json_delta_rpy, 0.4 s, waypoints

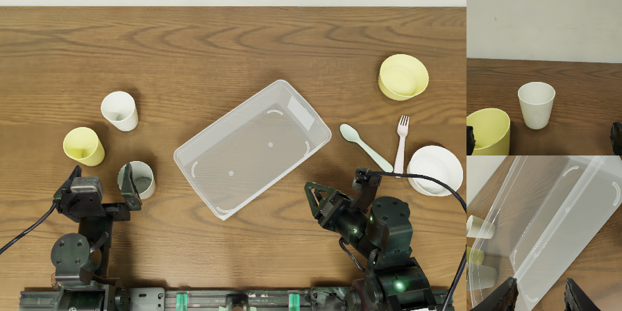R 218 -152 137, 72 50 -49, -3 -68 -74, 33. L 244 255 182, 99 3 -10, 3 -100 5, 93. Camera 35 16 889, 32 -1 -95, 0 -100 1

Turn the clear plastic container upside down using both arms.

{"right": {"position": {"x": -1.3, "y": 39.2, "z": 2.4}, "rotation": {"roll": 28.2, "pitch": 16.2, "yaw": 6.6}}}
